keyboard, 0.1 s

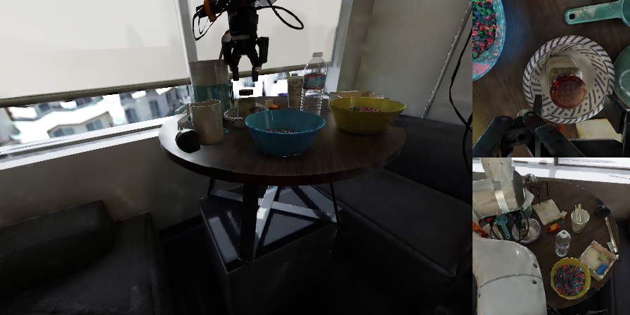R 22 62 591, 1 100 0, -76 1 65, 64. Camera 202, -3 47 88, 100 6 0

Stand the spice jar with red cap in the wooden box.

-
